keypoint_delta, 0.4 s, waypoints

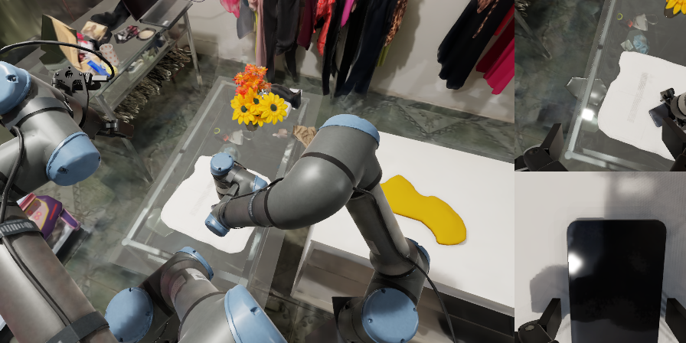R -125 1030 523, 0 100 0, 36 0 -93, 88. L -370 530 471, 1 88 48, 100 0 -2, 88. Camera 1031, -1 83 56, 100 2 0

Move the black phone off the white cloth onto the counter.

R501491500513500462485501537
